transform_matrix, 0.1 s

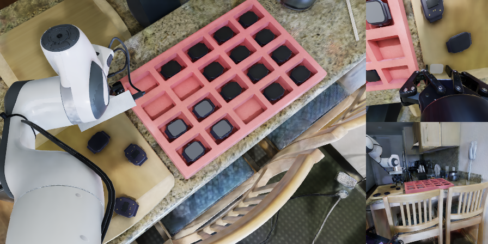R 652 175 25, 0 -1 -100, -46 89 -1, 60. Camera 308 -38 848, 35 0 -94, 0 -100 0
matrix: -0.889 -0.458 -0.001 0.652 -0.458 0.889 -0.007 0.175 0.004 -0.005 -1.000 0.025; gripper: 0.060

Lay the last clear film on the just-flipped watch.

matrix: -0.891 -0.454 -0.002 0.654 -0.454 0.891 -0.004 0.177 0.003 -0.002 -1.000 0.025
